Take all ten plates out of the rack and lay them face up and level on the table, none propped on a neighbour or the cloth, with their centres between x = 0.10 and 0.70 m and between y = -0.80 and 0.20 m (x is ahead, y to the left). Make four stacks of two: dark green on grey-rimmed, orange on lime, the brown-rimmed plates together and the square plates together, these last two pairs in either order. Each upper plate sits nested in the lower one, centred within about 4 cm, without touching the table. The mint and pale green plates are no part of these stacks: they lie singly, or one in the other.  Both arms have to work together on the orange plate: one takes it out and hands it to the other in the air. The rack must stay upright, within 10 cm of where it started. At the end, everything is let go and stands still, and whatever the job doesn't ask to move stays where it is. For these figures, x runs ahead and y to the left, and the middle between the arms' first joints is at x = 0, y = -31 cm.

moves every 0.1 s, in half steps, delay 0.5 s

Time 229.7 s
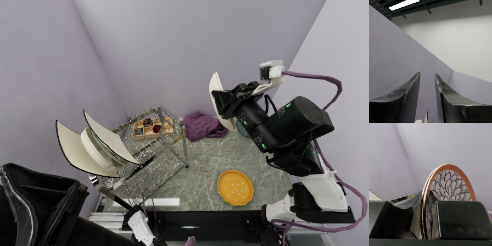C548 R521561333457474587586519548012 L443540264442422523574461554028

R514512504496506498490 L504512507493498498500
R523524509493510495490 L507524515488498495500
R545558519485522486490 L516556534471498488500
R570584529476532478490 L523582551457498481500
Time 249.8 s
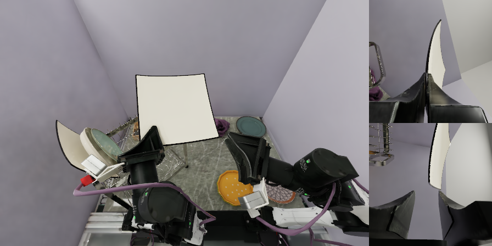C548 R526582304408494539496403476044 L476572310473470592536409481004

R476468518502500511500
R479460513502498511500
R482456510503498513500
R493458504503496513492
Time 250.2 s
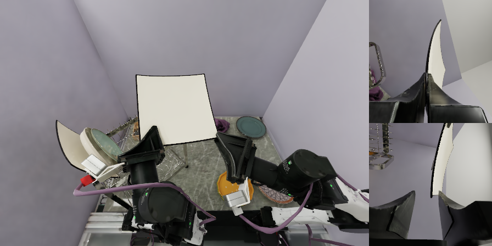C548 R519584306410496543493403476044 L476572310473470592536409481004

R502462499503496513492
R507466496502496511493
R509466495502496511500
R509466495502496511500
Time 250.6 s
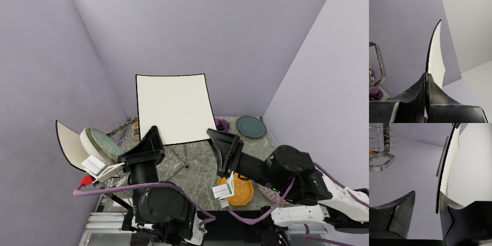C548 R514584310410497544492403476044 L476572310473470592536409481004

R510466496502498511500
R510470496501498510471
R507480499501498507471
R503492500500500503480
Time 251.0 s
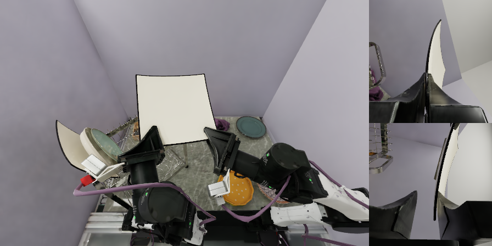C548 R513584310410496544493403476036 L476572310473470592536409481004

hold
hold
hold
R501500502500500500495
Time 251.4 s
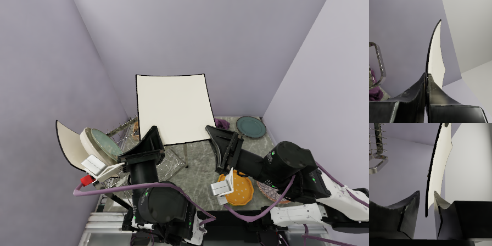C548 R514580310410492543497403475005 L476572310473470592535408481004

R501500502500500500495
R501500502500500500495
hold
hold
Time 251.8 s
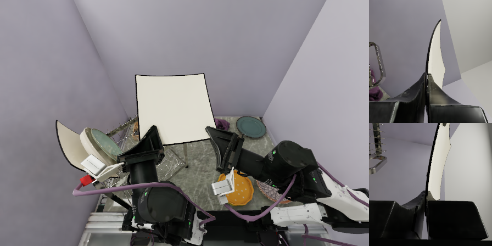C548 R514580310410491543497403475006 L476572311473470592535408481004

hold
hold
hold
hold
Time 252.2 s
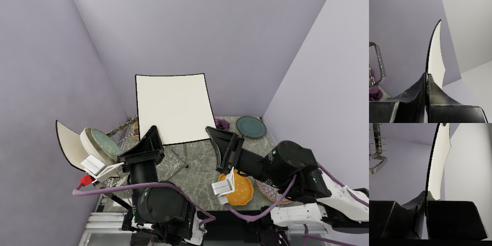C548 R514580310410491543498403475005 L476572311473470592535408481004

R514470495505500512496 L498506501
R525440492507500523496 L498510501499498498496
R535422488508500530496 L497512503496498498524
R545402485510500539496 L497516503496498498524
R543404486512500538496 L498516501496498498521
R545406487512500538496 L500516500
R546404489512500538496 L501518489
R545404487512500538496 L500520476
R543404486512500538496 L499522456
R543404486512500538496 L498526443
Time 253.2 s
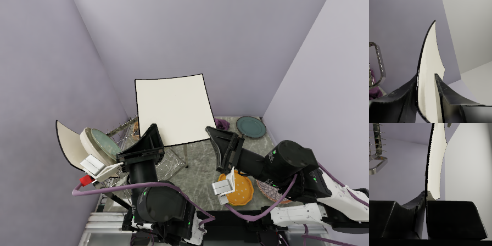C548 R514580310410492543498403476005 L475572311472471592534408481027

R543406486512500538496 L492530436494496502500
R542410490510502536496 L486532432493494504500
R540418491509502535496 L483532432493492504500
R533432492507500529496 L482530431493492504500
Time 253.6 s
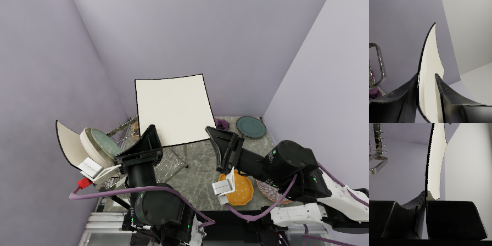C548 R514580310410492543498403476005 L475572308473471592533408480027

R528454499497504524496 L478532432491490502500
R529466506488508523496 L476534433491490502500
R531500521469520516496 L478520435497486508500
R526538533453528507496 L479510436503482516500
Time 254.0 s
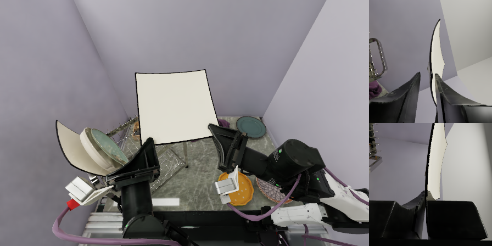C548 R516575309410486542502404473005 L475573297476469592533408478028

R524582548435542501496 L483480444513472531500
R521622561423554493496 L487456448524464543500
R518662569417564490496 L497426447536454559500
R514686570416572486496 L507404444543448571500
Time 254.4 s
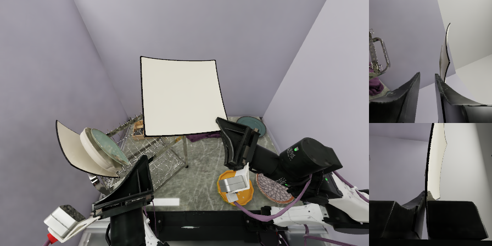C548 R522568309414477545512404474005 L472574286475469592534408478028

R515704566426578485496 L517390437547442578500
R523706560434582486496 L524386436547436578500
R530706553450582488496 L532382430548434580500
R536708551461582489496 L536384429547432578500
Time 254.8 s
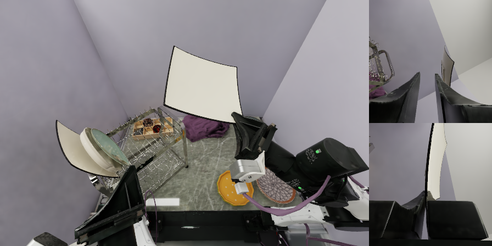C548 R532570315428483568523403500005 L467568280466458584547415476028

R531714545472576480496 L536388432546430574500
R524710537479568473496 L536390437545430570500
R512704526487556466496 L529402448540434561500
R507700520491550460496 L517416464535438552500
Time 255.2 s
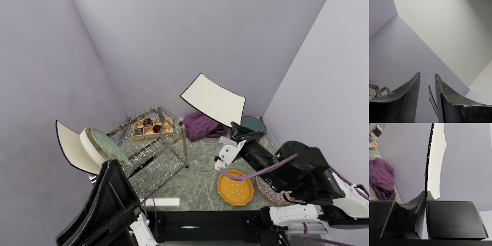C548 R536589323454505589534409523005 L466551275463430561576439478028

R505694514496542453496 L506442479522452537500
R502684511499538450496 L504462489514460528500
R505674506504532446496 L506484495504474517500
R511662504505532445496 L508498501499482511500
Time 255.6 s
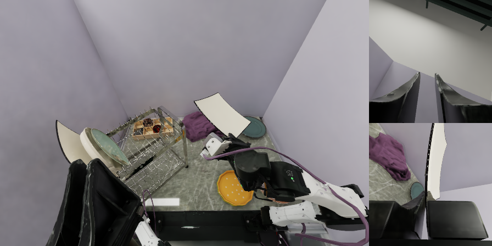C548 R538613329480516597545414523005 L470534264475408529596472493028

R518650503510530444496 L508508506494486505500
R523640502513528441496 L501512513490490501500
R528632499514524440496 L497514518489490499500
R531622496516522439496 L496514520487492498500
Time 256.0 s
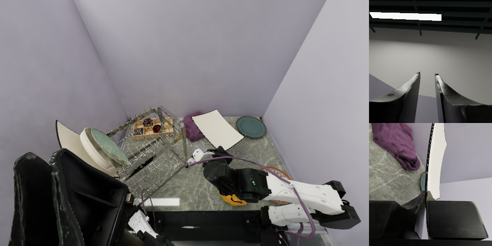C548 R532637330490523597541412525005 L470525261485402512599486508028

R534612494517520440496 L495514518489494496500
R539604493518520439496 L496514514490496498500
R546598495518520439496 L502512509492498499500
R551592495520520438496 L507510502
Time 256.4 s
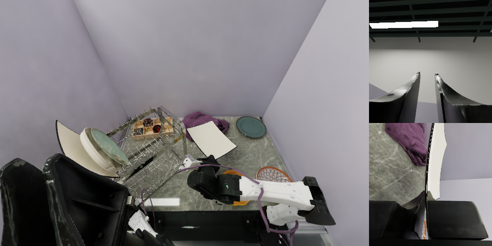C548 R526657332495528596535411527005 L472524259488401508599489510028

R554586495521518439496 L516504494
R556582494521514439496 L518502490
R557582495517512440496 L512500492
R558584497515510442496 L503498497
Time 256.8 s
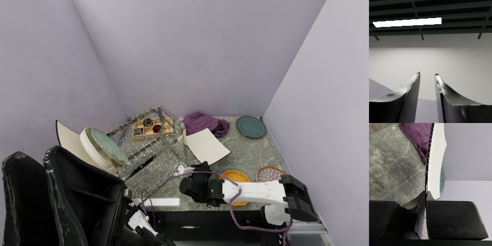C548 R520673332497530595531409529005 L469525262485402512598487514028

R562578499513510441495
R567576500511510443496
R570558498511510443496
R571542494510510444496
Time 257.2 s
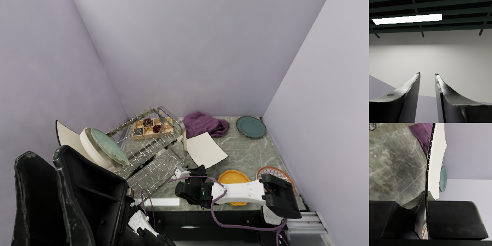C548 R518683333501527596529408526005 L471526262486402514598488515028

R573532489508510442496
R575528488507510441496
R575528488507510441496
R575528488507510441496
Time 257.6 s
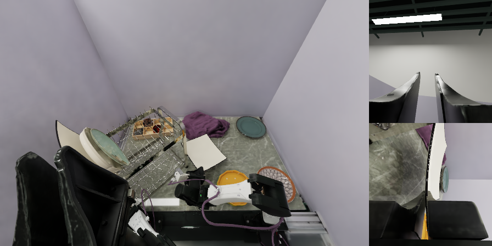C548 R517691334501525597528407524005 L471526262486402514598488515028

R572524488507512444496
R563512490508512451495
R554494492511510461496
R546480495513510470495
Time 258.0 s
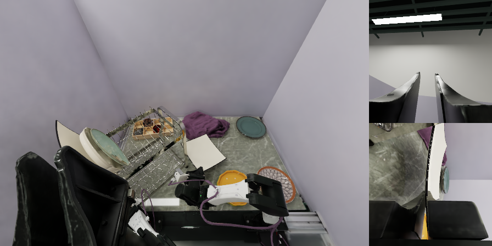C548 R517692334501525597528407524005 L471526262486402514598488515028

R540474497513510475496
R528470499513510481496
R523472499511508485496
R516478500508506491496
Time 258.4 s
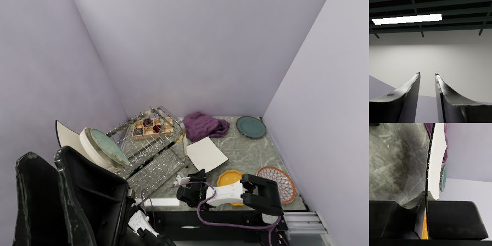C548 R521698333504527596515405526005 L471526262486402514598488515028

R508482501506504495496 L496500501
R501488502 L496500501
R496490501 L497500503
R496494501 L497500503
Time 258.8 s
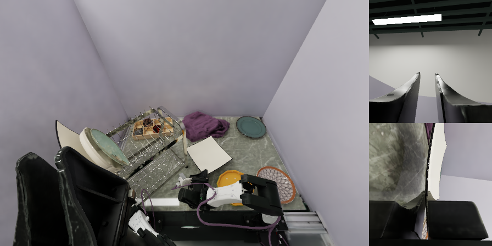C548 R525697333509523597507403522005 L471526262487402514598489515028

R496496501 L497500503
L497500503
L497500503
L497500503
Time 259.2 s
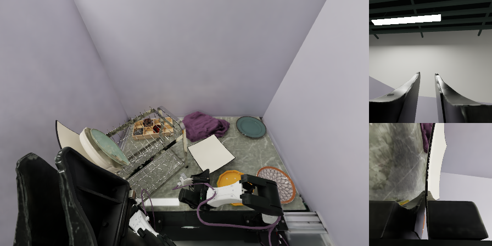C548 R527696333512520597504402519005 L471526261487402513598489514028

L497500503
L497500503
L497500503
R498514501497498503496 L496500501
R495528504495496504496 L497500503
R495550507493494504496 L497500503
R495574510489492502496 L497500503
R498594510486490499496 L497500503
R495612510485490498496
R495614507483490496496
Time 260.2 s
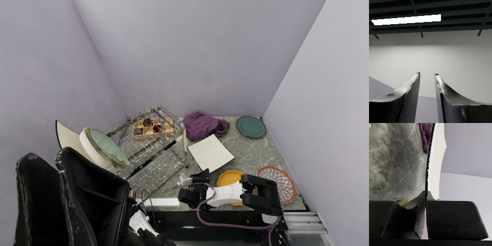C548 R526695333511520597506402519005 L471526261487402513598489514028

R495608507483490496496
R495594504485490498496
R498586504485492498496
R500580503483490496496
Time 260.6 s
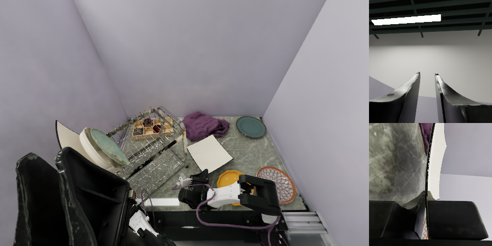C548 R525700333509519598510402518005 L471526261487402513598489514028

R500576500480488496496
R500576500475486495496
R500578497472486495496
R500578497472486492514
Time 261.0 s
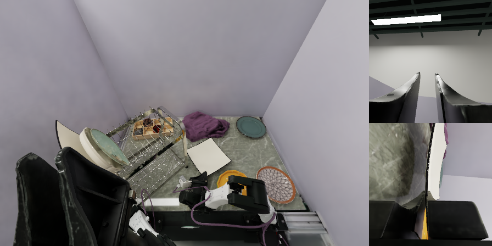C548 R524708334508519598510402519005 L471526261487402513598489514028

R503580495472486492512
R506574495475488493510
R505574493475488493500
R502572485475488493500
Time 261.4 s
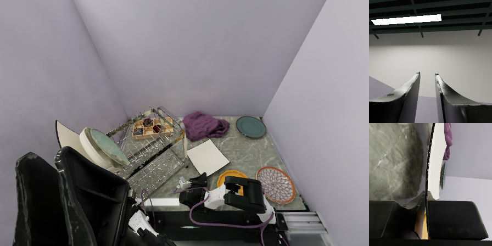C548 R523712334506522597511403521005 L471526262487402514598489514028

R502570475474490491500
R500568463474492491500
R495562451475492493500
R493556443475494495500
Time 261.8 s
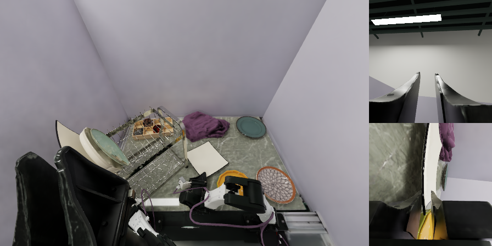C548 R523712334506523597511403522017 L471526262487402514598489514028

R498556440475496493500
R507552444477500491500
R512548444475502490500
R516536449477502488500
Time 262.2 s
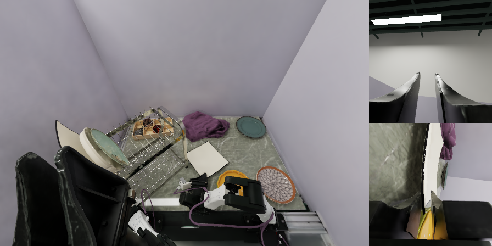C548 R523712332506524597510403523017 L471526262487402514598489514028

R518524450478502487500
R506500455476502494500
R492474457474500501500
R469436461470494518500
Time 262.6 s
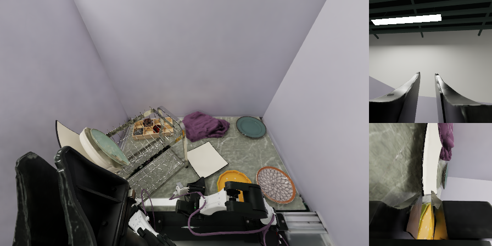C548 R519709325504523597512403523017 L471526262487402514598489514028

R450404464465488533500
R434390464457480542500
R420398463452472545500
R405420458446462542500
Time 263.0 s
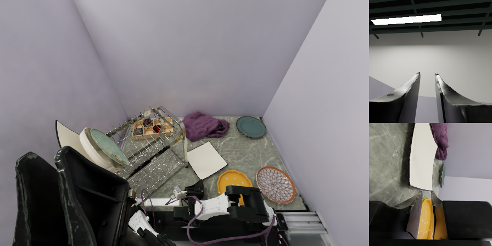C548 R515701319503521598513403520017 L471526262487402514598489514028

R390440453446452539500
R375444447449442542500
R364438444452436545500
R354426439455428552500
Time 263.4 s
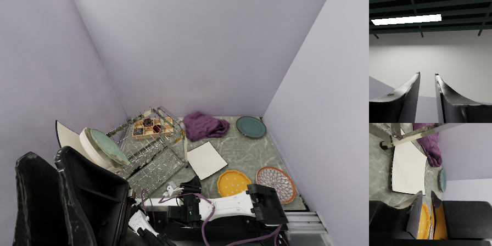C548 R507673316493521597538410522017 L471526262487402514598489514028

R344412437461424558500
R337406432466420561500
R331398427472416562500
R325392424477412565500
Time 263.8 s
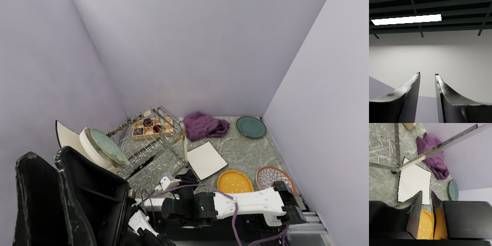C548 R498652314474526593554424536017 L471526262487402514598489514028

R321386422483410568500
R314394426487408570500
R302404425494408569500
R301448440499414557500
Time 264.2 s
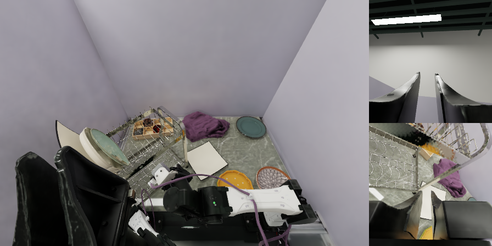C548 R485632310450521584566447553017 L471526262487402514598489514028

R308482447504420547500
R337520453505430530500
R364536457504438517500
R396532453505446512500
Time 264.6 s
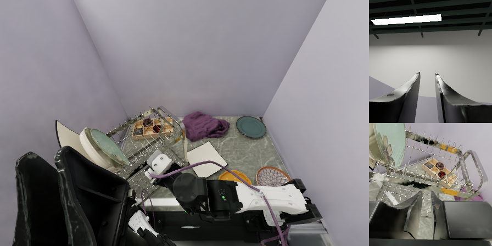C548 R471608306428500569567475570017 L471526262487402514598489514028

R416522449504450510500
R427520447504452507500
R428524448504454505500
R430528450504456502500
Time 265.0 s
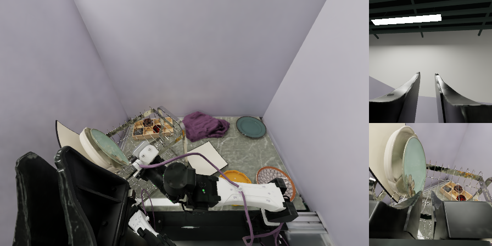C548 R454605308420487559560484578017 L471526262487402514598489514028

R430530450504456502500
R434532451504458499500
R445528452506460498500
R461514455506464498500
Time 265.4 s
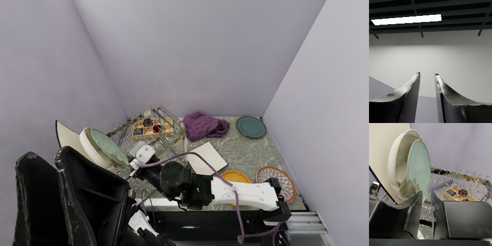C548 R453604307419485557558486580017 L471526262487402514598489514028

R475496456506468500500
R481492460504472502500
R487494466506476500500
R489496472504482499500
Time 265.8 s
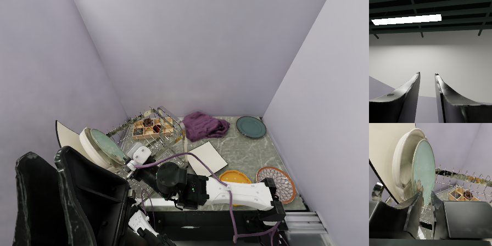C548 R447609307416485553554487583017 L471526262487402514598489514028

R492498478504486499500
R495500486503490497500
R499500490502494499500
R502502496
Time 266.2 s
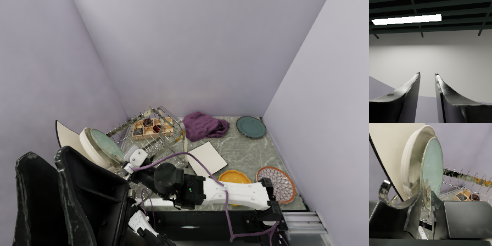C548 R445609304413484546548487587017 L471526262487402514598489514028

hold
R504500502
R505496503
R505494503
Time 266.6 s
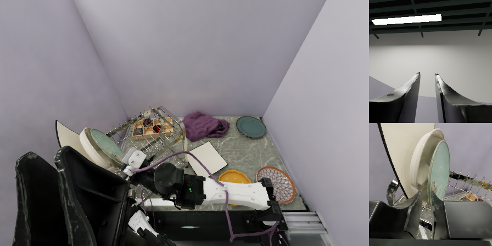C548 R443608301410483540542486590017 L471526262487402514598489514028

R505494503
R505494503
R505494503
R505494503
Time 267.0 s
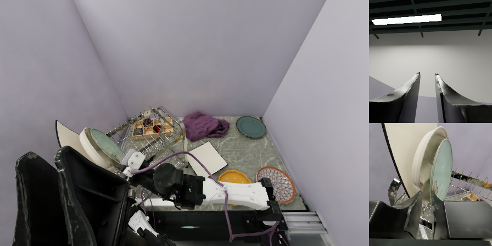C548 R443609301409484539541486590017 L471526262487402514598489514028

R500498506503504497500
R495502510506508495500
R491508514506508495500
R483512517506508495500
R476522521503506495500
R469534519503504495500
R463546524502504493500
R461552526501504492500
R461548526
R466538525
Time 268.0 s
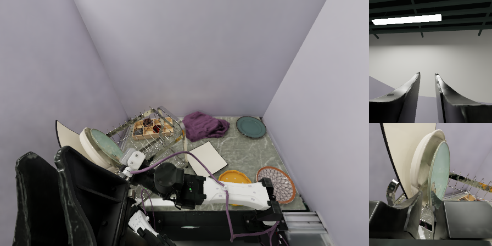C548 R444607302410482540543484589017 L471526262487402514598489514028

R470532523
R472528522
R473524515500498500492
R474522512501500502492
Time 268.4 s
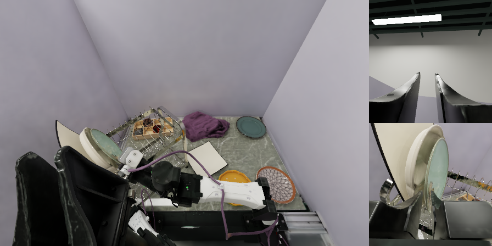C548 R441611305411485542544482588017 L471526262487402514598489514028

R476520513500500500485
R478520514500504500491
R480520517500504500495
R482518519
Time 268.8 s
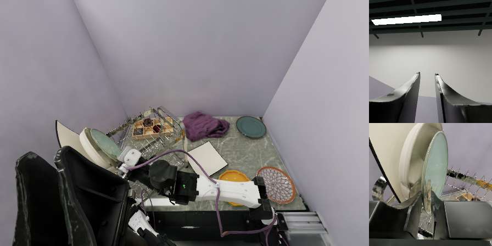C548 R440613307410485542544482588015 L471526262487402514598489514028

R482518519
R482518519
R485518519502506499496
R491520521502508499496
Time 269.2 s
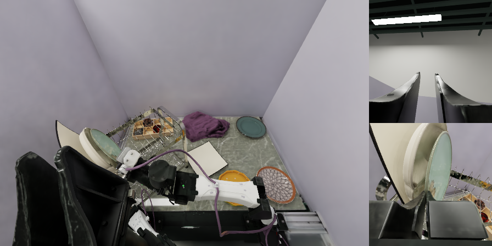C548 R439614306409485539542482589005 L471526262487402514598489514028

R496520522502508499496
R494520524502508499496
R494520521500508497496
R496520522500508497496
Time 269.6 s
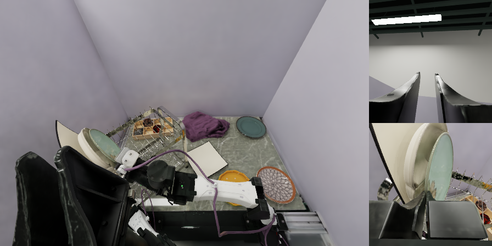C548 R437613305409484538541483590005 L471526262487402514598489514028

R496520522500508497496
R496520522500508497496
R485526498502506493514
R475530471502502490509
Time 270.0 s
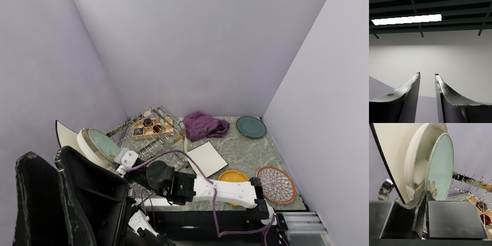C548 R437613305409484538541483590005 L471526262487402514598488514028

R476530473502502490508
R484526472502500490500
R496508474502498493500
R503494479
R502490485502498499500
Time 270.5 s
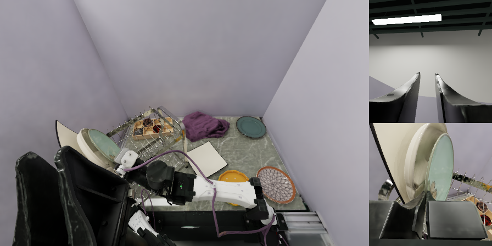C548 R436614306410483541543482588015 L471526262487402514598488514028

R504492486
R505492490502500499495
R505492493502500499495
R506492495502500499487
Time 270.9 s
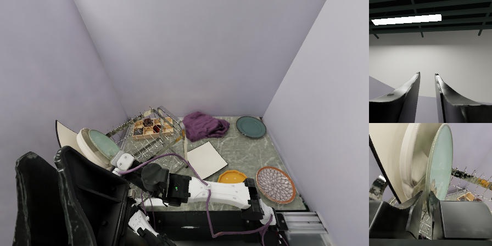C548 R435617307411486543545480587014 L471526262487402514598488514028

R505494496499500498491
R503494492499500498494
R503492492499500498494
R505492490499500498494
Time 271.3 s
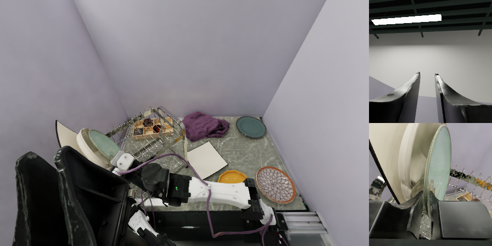C548 R435617307411486544546479586009 L471526262487402514598488514028

R505494490
R505492490
R505494490
R505494493
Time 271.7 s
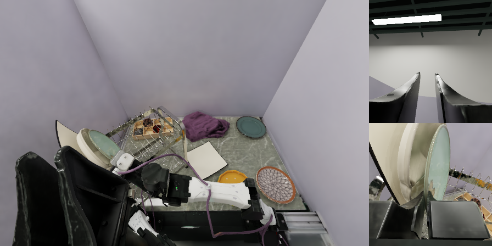C548 R435617307411486544546479586007 L471526262487402514598488514028

R505494496
R506494500
R506494500
R504494499
R504494499
